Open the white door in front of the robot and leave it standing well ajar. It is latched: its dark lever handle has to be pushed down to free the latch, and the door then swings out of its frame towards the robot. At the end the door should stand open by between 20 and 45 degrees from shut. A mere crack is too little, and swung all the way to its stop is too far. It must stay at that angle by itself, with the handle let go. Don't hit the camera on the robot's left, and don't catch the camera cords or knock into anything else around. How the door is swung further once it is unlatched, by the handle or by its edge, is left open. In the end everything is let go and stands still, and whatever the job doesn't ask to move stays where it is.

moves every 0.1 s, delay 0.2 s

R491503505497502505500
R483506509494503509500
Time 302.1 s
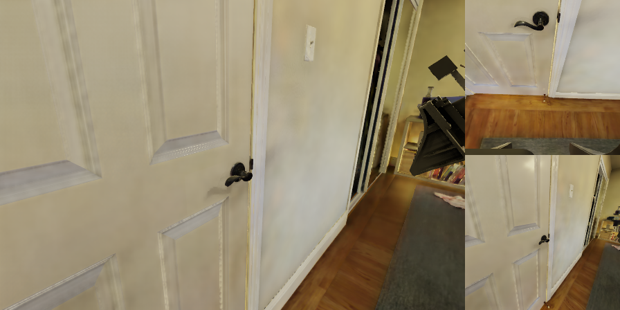C518 R590538355443567548564500577073

R465513517488506518500
R451523525482508524500
R439533530477509530500
R433538530474510534500
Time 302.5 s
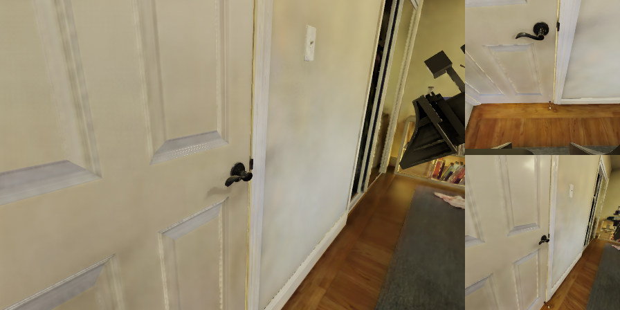C518 R584536359437561548566510574073

R430536530473510537500
R428529531474511540500
R428524532474511542500
R430522533475512543500
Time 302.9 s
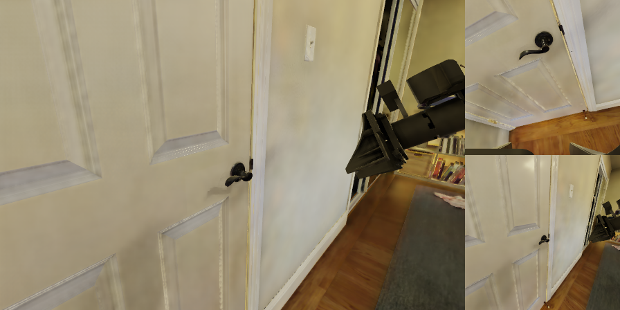C518 R565547369426551544566545560073

R431522533474512542500
R432521532474512542500
R434515532475512542500
R434505530478512543500
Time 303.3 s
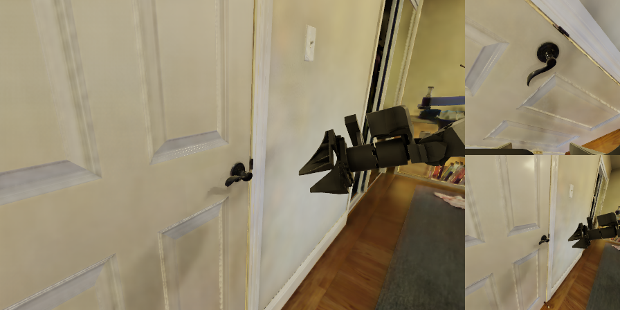C518 R545558380417533545551579535073

R443496526482511539500
R453496524484510534500
R469498520487509525500
R479503516489507519500
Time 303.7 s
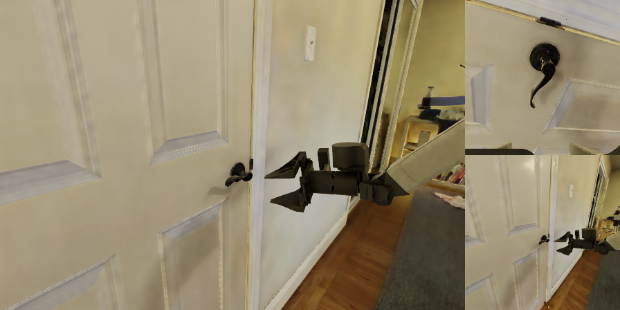C518 R524565389414513549522597512073

R489508509492505511500
R494512504494504506500
R497516500495502502500
R498518499496502500500
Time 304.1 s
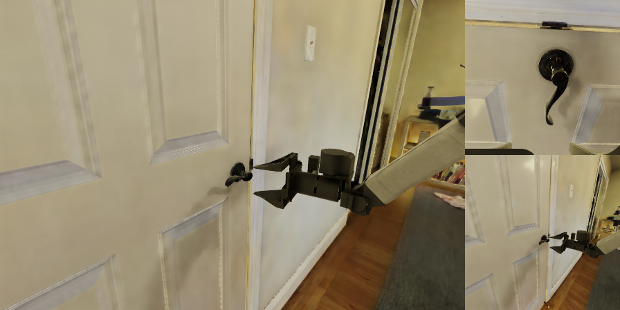C518 R518561394416501553503600504073

R497520499496501499500
R497522499496501498500
R498521498496500498500
R499516499497500498500
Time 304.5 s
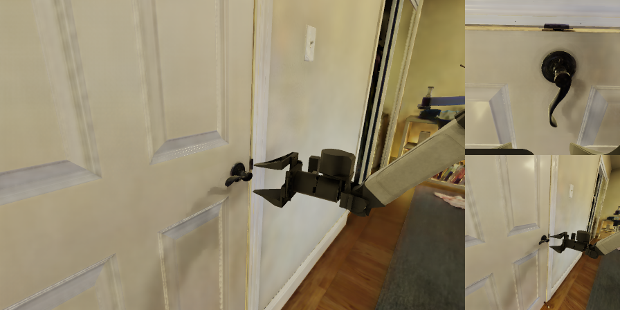C518 R517561394416499555500600502073

R500507500
hold
hold
hold
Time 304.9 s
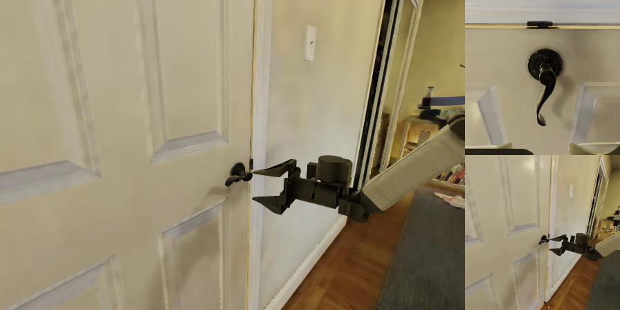C518 R517565394416502555502600500073

R492502506
R483503512
R473505517
R470511518498500497500
R478516512497500495500
R481518510496500494500
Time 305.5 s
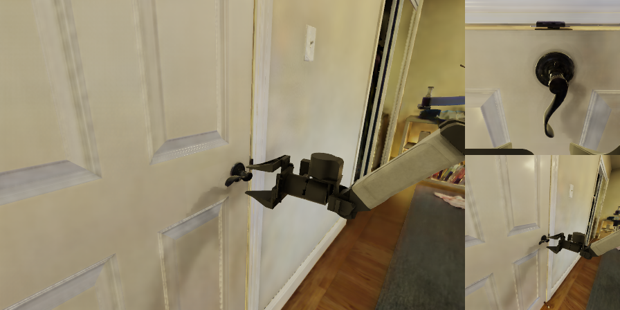C518 R511562398417496555498600503073

R484516509495500494500
R483513511496500495500
R488513507496500495500
R490513506496500495500
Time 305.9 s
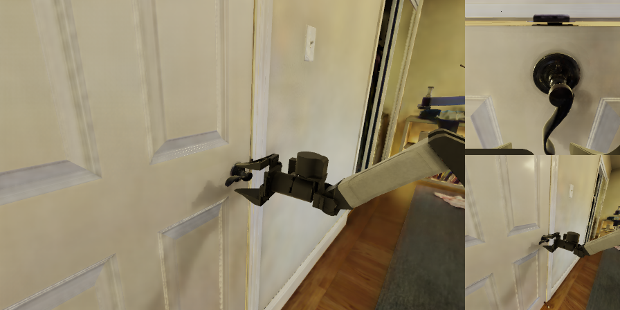C518 R505563402417497555498600503073

R491514505496500494500
R491513505496500495500
R491512504496500495500
R493512503497500495500
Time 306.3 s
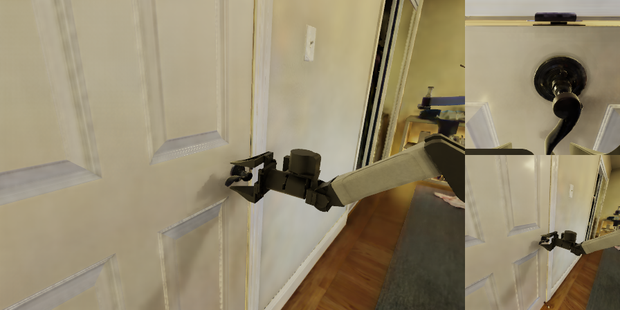C518 R502562404417497555498600503073

R493511503497500495500
R493510503497499495500
R494511502497499496500
R496513500497499496500
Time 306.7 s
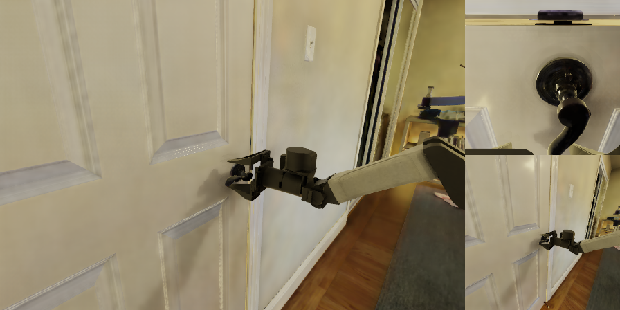C518 R500561406417497555498600502073

R498515499497499495460
R498515499497499495460
R498514499497500496460
R499504499499500498462
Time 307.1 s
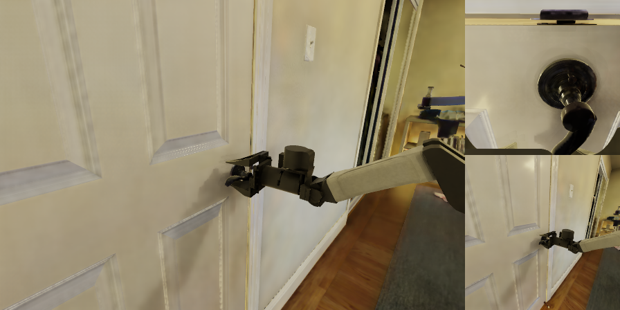C518 R499562406417499555500600501049

R499493499501500500482
R500489500503500501487
R501486501504500502489
R500486501504500502489
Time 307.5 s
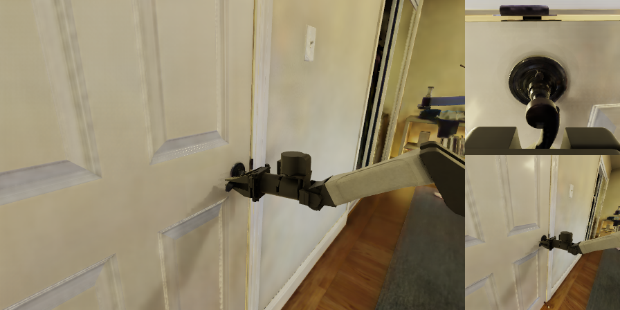C518 R498568405417506555504600496011

R500486501504500502489
R501486501504500502490
R501487501504500502490
R500487501503500502490
R501487501503500502490
R500487501503500502490
R500487501503500502490
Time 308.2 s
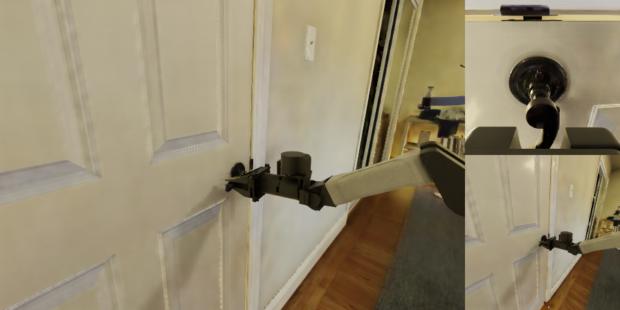C518 R498568405417506555505600496011

R500487501502500502490
R500487500502500503490
R500488500502500503490
R500492500507500498490
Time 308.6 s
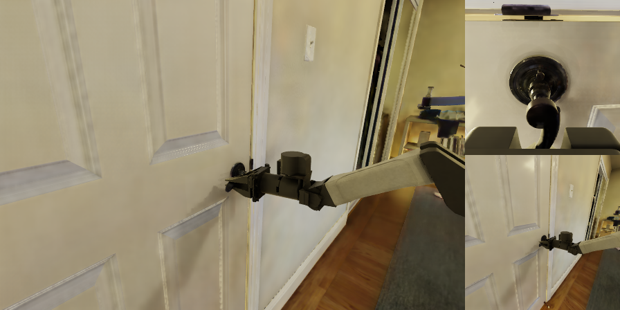C518 R498568405417506555505600497011

R499497499512499493490
R500502500517499488490
R500506500520499485490
R500508501522500483490
R501509501523500482490
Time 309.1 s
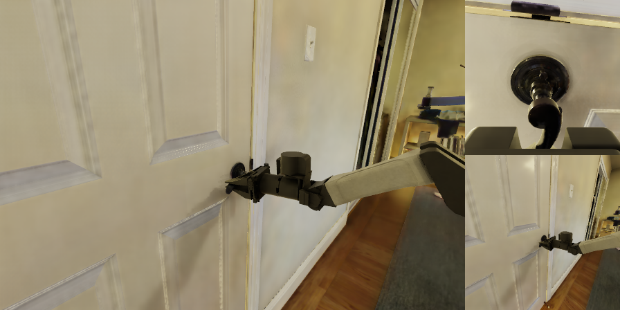C518 R498570405417507555512599506011

R501511503523500481490
R502512503524500480490
R503512504524500479490
R504513505524500478490
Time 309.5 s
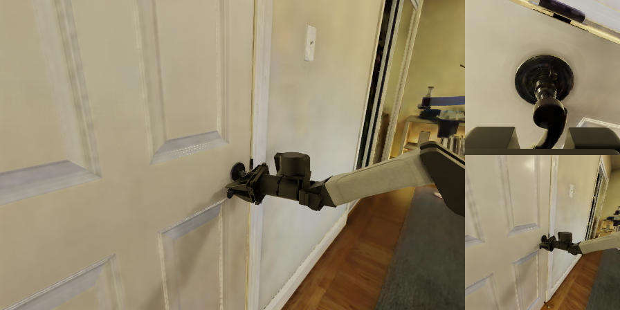C518 R499574406417509555527593525012

R505512505524500479490
R507512505524500479490
R510511501518501482486
R513508496514502486486
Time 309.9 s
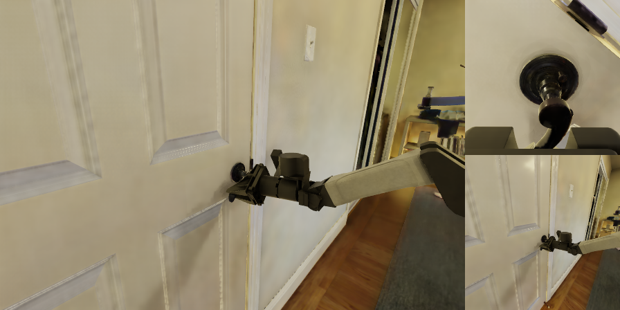C518 R500577407418511556540581543015

R519506488509504490485
R524504480505506493490
R528500472500507498490
R529497467497508502490
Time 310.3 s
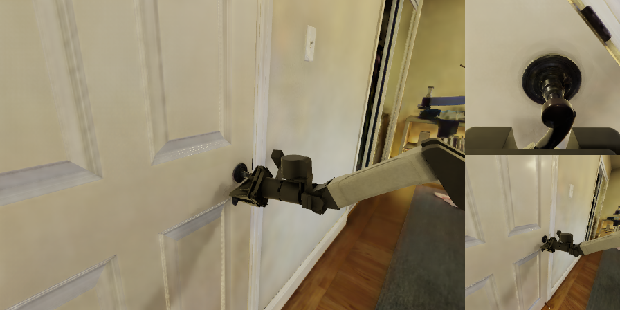C518 R503579405420512559547572550015

R523496473496507502490
R522494471494507505490
R523492467493507508490
R526491463492508509490
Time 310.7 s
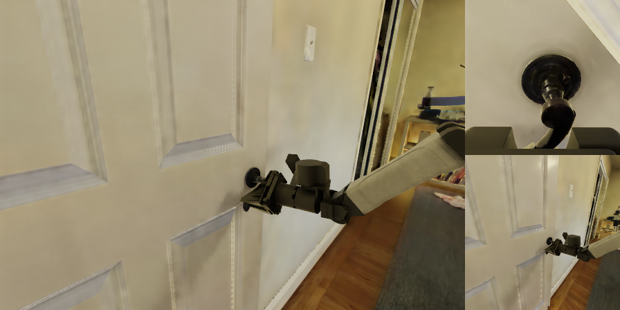C518 R511579397424512563549575545015

R526491461491509510490
R525490460491509511490
R526489459491510512490
R520491469493508509490
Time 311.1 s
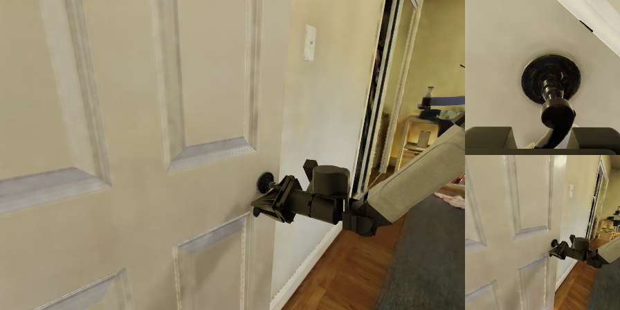C518 R517577386427511568545582535015

R519491468493507510490
R520490466493508512490
R525489458492508513490
R521492466494507509490
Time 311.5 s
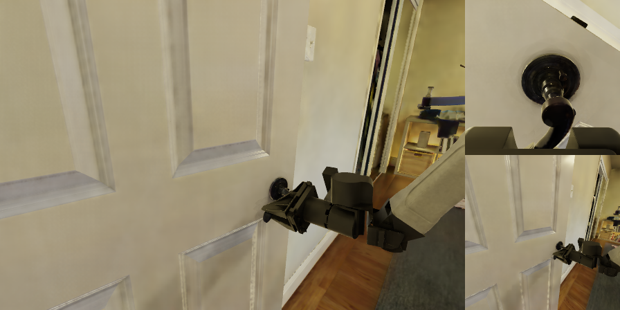C518 R523575377432509573539588525015

R520491466494507510490
R519490466493507513490
R523488459492508515490
R525489452492508515490
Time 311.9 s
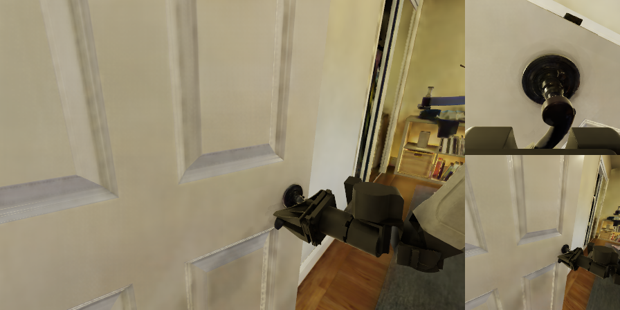C518 R528572367437507577533593518015

R525489451492508515490
R522489457493508515490
R521489457493507515490
R520489459494507515490
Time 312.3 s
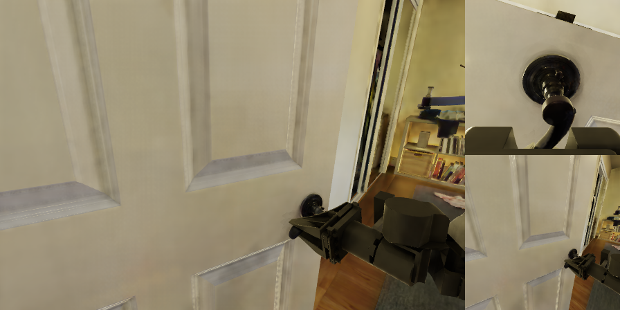C518 R534570354444505583523597510015

R518490464495505513490
R516492467496504511490
R513493472496503510490
R512493475497502509490
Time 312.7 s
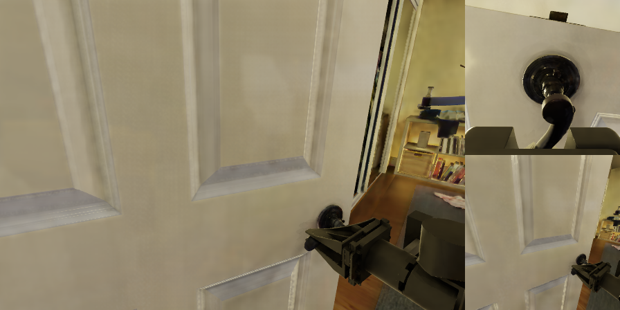C518 R539568344451503587514599505014

R511494479497501507490
R510494481497500507490
R509495483498499506490
R508495484498499506490
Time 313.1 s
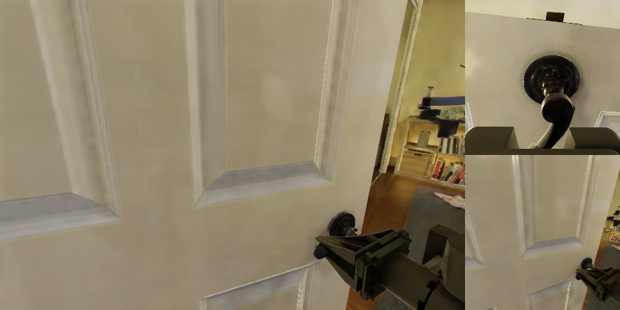C518 R541567338455501589509600503013

R508495484498499505490
R507496486498498505490
R507496486498498504490
R507496487498498504490
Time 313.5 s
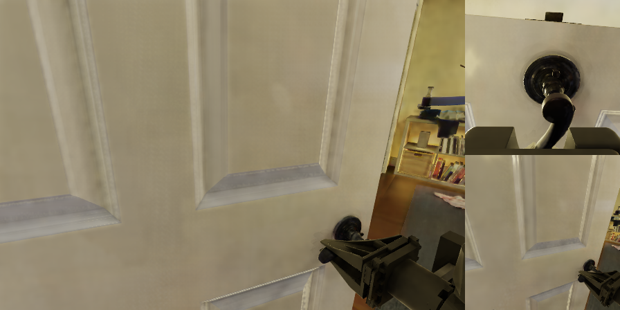C518 R542566335457501590507600503013

R506497488498498504490
R506497490499497503490
R505497491499497503490
R505497492499497503490
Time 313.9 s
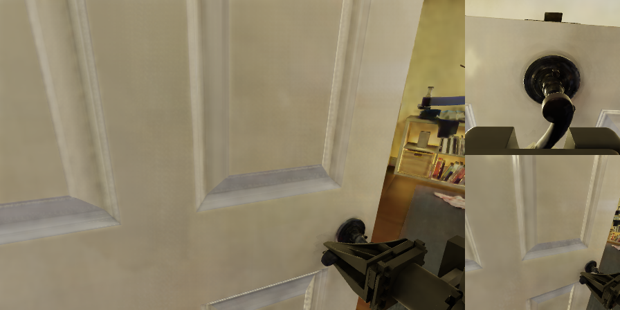C518 R543566333458501591506600502013

R505497492499497503490
R505497492499497503490
R505498493499497502490
R504498497
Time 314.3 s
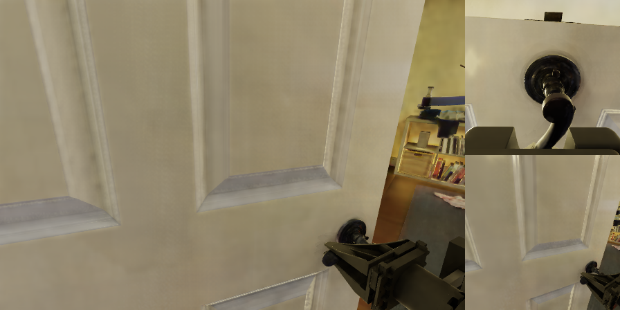C518 R543566332457500590505600502013

R503499502
R502499505
R502499504
R501499503
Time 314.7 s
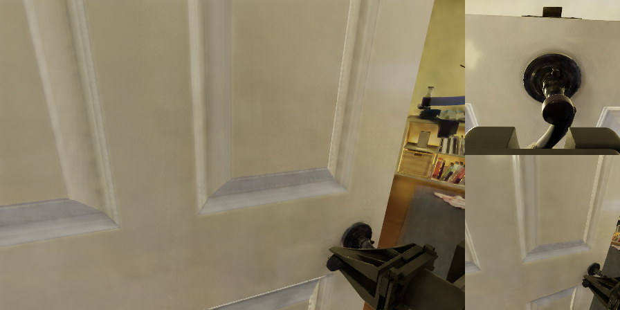C518 R543566330454500589504600502013

R501499503500501500540
R501499503500501500540
R502500502500501500540
R501511501500501497535
R501523500500501492516
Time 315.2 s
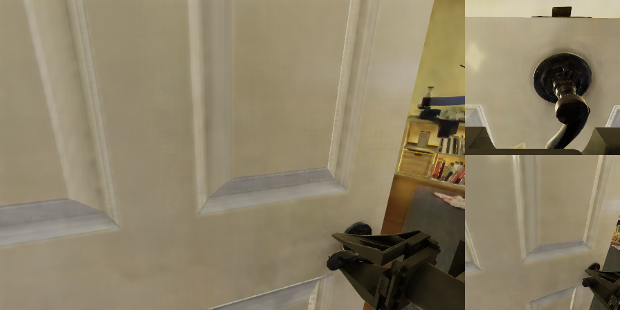C518 R543561330454498589498600501048

R501525499500501491510
R503527493500501489500
R506528488500501489500
R511528479500501489500
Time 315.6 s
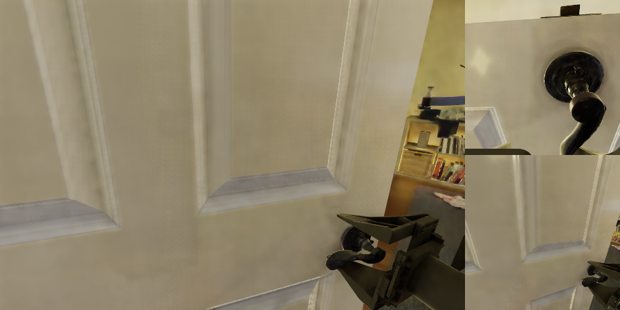C518 R544558330454496589493600501075

R515528470500500489500
R517526465500500489500
R518524467501501490500
R516523476501503490500
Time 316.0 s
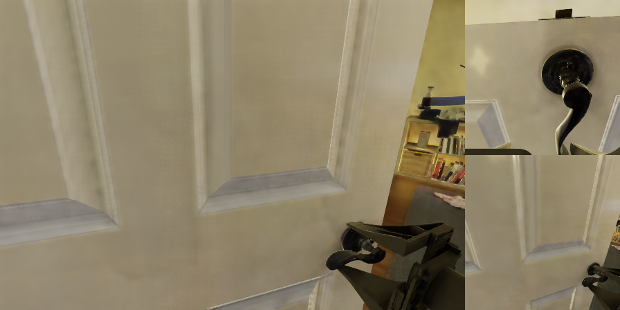C518 R546559324454497589495600501075

R514524483501503490500
R511524491502503489500
R508524496502503489500
R506524497502502489500
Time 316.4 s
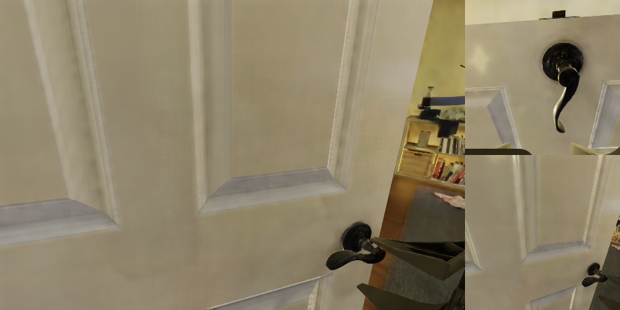C518 R549559316453497588494600500075

R504524497502501489500
R503524496502500489500
R503525496502500489500
R503524496502500489500
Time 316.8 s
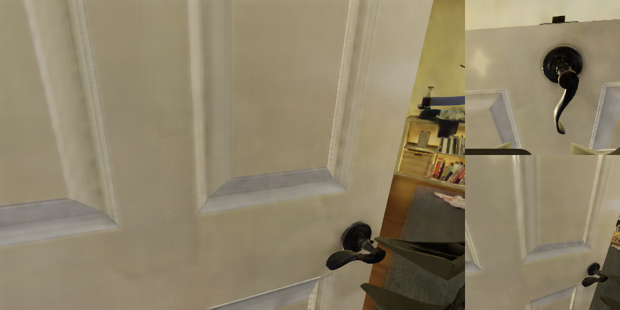C518 R550559316455497589493600500075

R501522498502500490500
R500520499502500491500
R500516500502500492500
R500513500502500494500
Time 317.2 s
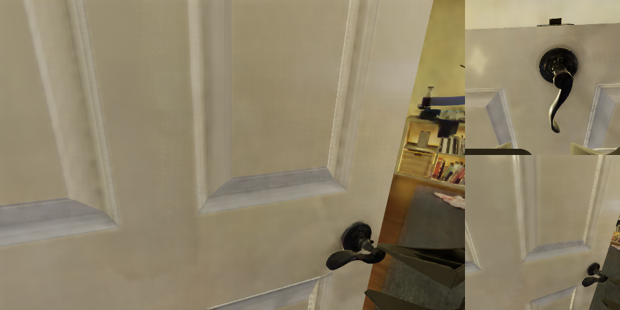C518 R551561315455499589497600500075

R500508500501500496500
R500503500
hold
R500498500
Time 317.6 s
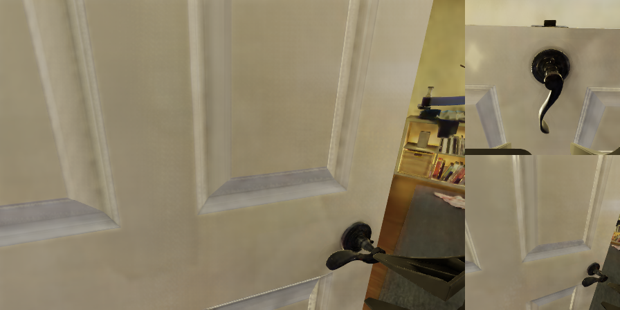C518 R551565315455500589503600502075

R500497500
R500497500
R500497500
R500497500
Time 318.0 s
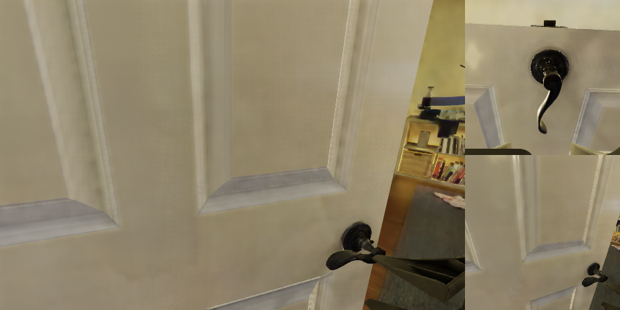C518 R551565315455500589504600502075

R500497500
R500497500
R500498500
R500498500
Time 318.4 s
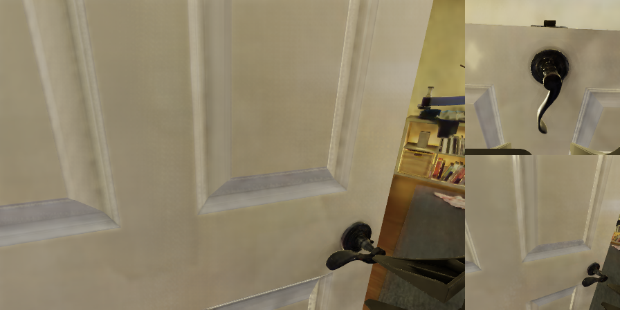C518 R551565315455500589504600502075

R500497500
R500497500
R500498500
R500498500
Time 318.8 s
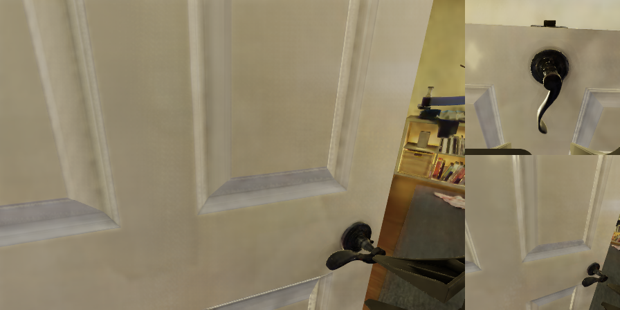C518 R551565315455500589504600502075

R500498500
R500498500
R500498500
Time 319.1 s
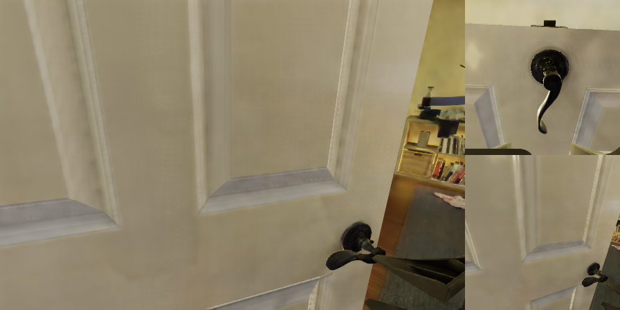C518 R551565315455500589504600502075

R500498500
R500498500
R500498500
R500498500
R500498500
done
